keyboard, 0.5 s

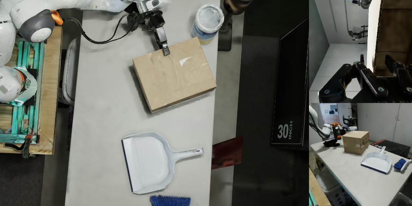R 58 1373 319, 33 -1 -94, -1 100 -1, 50. Camera 1563, 1 100 9, 100 -1 0

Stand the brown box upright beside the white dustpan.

> x1
